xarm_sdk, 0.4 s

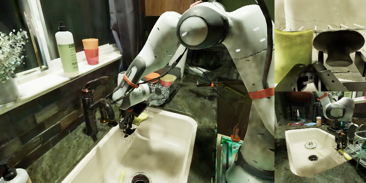R 573 -78 -81, 0 1 -100, 1 100 1, 53. Camera 180 533 521, 42 -79 -45, -88 -47 0
arm.set_servo_cartesian([572.9, -78.4, -81.3, 179.3, -0.2, 179.4])
arm.set_gripper_position(512)

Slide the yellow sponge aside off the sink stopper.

arm.set_servo_cartesian([573.4, -78.9, -81.9, 180.0, -0.1, 179.4])
arm.set_gripper_position(125)
